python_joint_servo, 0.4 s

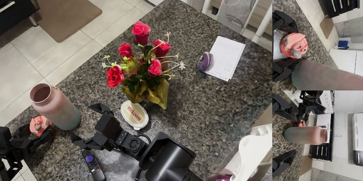R joints -7 -41 47 -120 -26 12 10, 366 69 169, 46 85 -26, 88 -47 0, 92. L joints -48 65 -119 -104 71 -38 45, 394 292 14, 84 -5 -54, -6 -100 0, 79. Camera 127 -206 810, 47 12 -88, 5 -99 -11
right.servo_j([-0.115, -0.719, 0.817, -2.094, -0.452, 0.216, 0.166])
right.gripper.move(0.092)
left.servo_j([-0.829, 1.143, -2.071, -1.815, 1.236, -0.655, 0.778])
left.gripper.move(0.079)

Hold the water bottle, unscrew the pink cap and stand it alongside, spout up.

left.servo_j([-0.828, 1.142, -2.072, -1.810, 1.234, -0.655, 0.770])
left.gripper.move(0.092)
